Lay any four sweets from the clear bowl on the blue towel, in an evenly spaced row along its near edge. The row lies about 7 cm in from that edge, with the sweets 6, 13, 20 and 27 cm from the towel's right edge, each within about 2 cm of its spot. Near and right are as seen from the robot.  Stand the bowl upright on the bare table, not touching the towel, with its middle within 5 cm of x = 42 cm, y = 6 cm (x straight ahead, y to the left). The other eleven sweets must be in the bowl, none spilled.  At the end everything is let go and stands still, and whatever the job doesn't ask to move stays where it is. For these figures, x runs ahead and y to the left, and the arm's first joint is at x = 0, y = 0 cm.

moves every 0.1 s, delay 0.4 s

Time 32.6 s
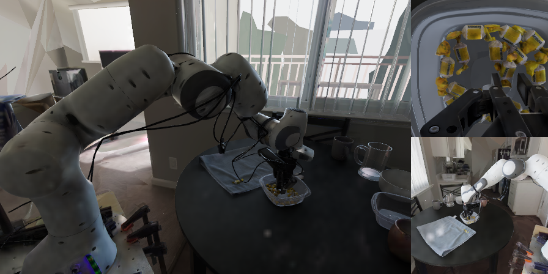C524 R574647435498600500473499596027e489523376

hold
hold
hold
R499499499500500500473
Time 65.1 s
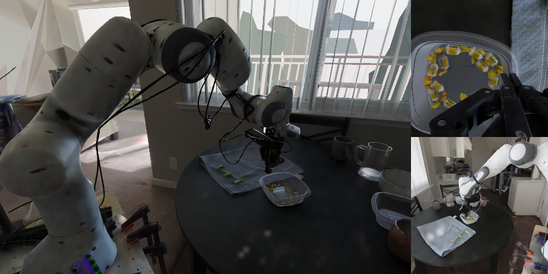C524 R558627443497600501462498593007e479504377

R466498528499510498493
R467498527499510497493
R468498528499510497493
R467498528499510497493
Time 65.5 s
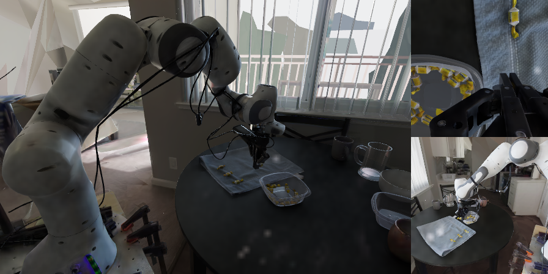C524 R547628453497600501468498595007e475502381

R468498527499509497493
R468498528499509497493
R468499528500510497493
R469499528500510497493
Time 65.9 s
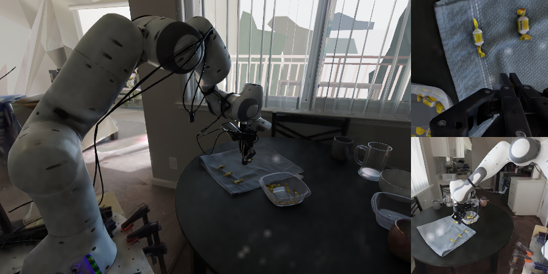C524 R536629463497600501475499597007e471502386

R468499528500510497493
R468499529499509498493
R469499529499509498493
R470500530499509498493
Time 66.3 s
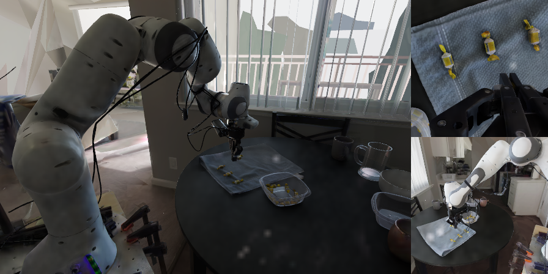C524 R526630473497600501482499598007e467501390

R470501531500510498493
R472502532500510497493
R474509531500510497493
R478514529500509497493
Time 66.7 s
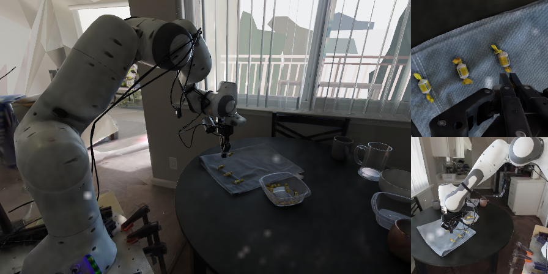C524 R514630482497600500488499599007e463502395

R482518526500508498493
R488519522500508498493
R495518517501509498493
R499518514501511498493
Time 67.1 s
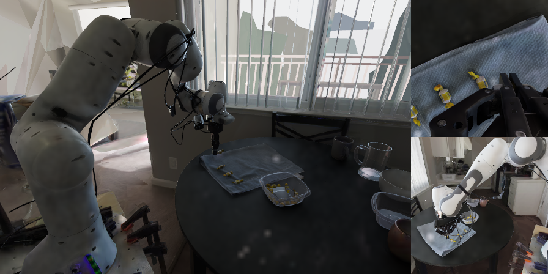C524 R504631489497600500496500600007e459502399

R501517510501511498493
R502515509501511498493
R502513509501510498493
R502512508500508498493
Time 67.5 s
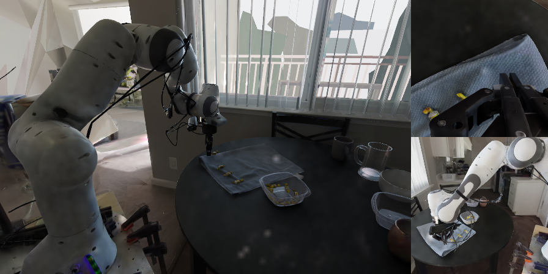C524 R499635493497600500502500600007e458505402

R503512507500506498493
R503513507501505498493
R503511508501504498493
R504508508501504498493
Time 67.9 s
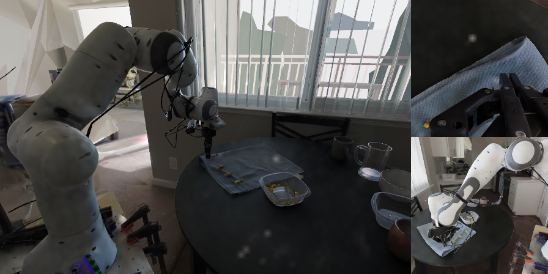C524 R498638493497600500509501600007e458506404

R504506507501503498493
R504504508501503497493
R504503508501503497493
R504503507501503498493
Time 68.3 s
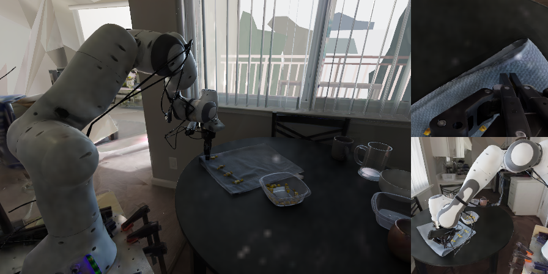C524 R497641493497600500512501599007e458508405

R503503506
R502503505
R502502503
R501501501
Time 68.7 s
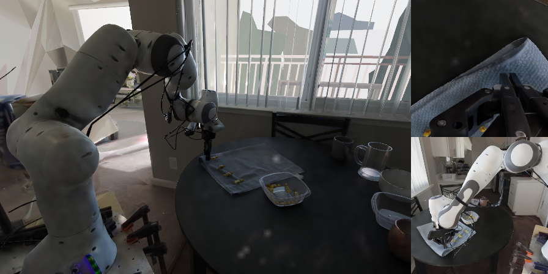C524 R498641493498600500513500599007e457508405

hold
hold
hold
hold
